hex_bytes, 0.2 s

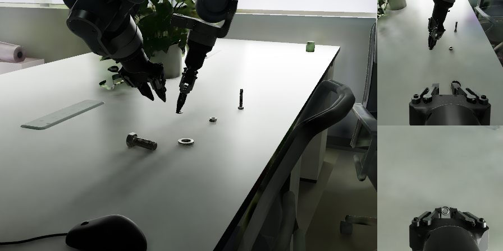R -26 325 1166, -30 95 1, 5 0 100, 18. L -66 235 930, 28 71 65, 92 0 -39, 27. Camera 355, 0 31 95, 100 0 0

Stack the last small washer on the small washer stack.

6CA7DB76E8077EF7FBDED800800800800800800BD9
